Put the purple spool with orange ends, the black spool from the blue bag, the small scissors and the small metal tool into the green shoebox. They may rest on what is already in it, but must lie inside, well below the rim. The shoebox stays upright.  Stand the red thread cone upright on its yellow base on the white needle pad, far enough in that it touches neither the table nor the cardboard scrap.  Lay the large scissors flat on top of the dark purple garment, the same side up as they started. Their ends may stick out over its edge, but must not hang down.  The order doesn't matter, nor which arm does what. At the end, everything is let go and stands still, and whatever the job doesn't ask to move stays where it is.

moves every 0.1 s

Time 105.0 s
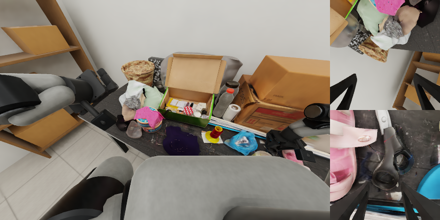C545 R643627306498600490403501523051e619521261 L451550322500561579418546465090e425575221

R499505498
R499503498
hold
hold
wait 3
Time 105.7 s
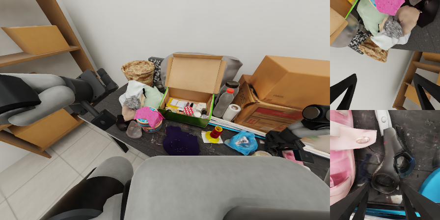C545 R643628305498599490403501523051e619522262 L451550322500561579418546465090e425575221

R500499499500500500460
R500499499500500500460
R500499500500500500460
R500499500500500500460
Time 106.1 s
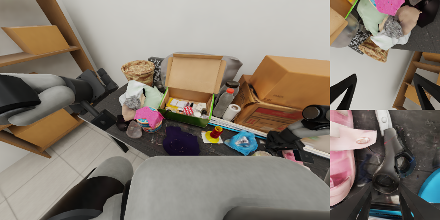C545 R643629305498599490403501523041e619522262 L451550322500561579418546465090e425575221

R500499500500500500461
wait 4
R501487502
R502474503
R502459506
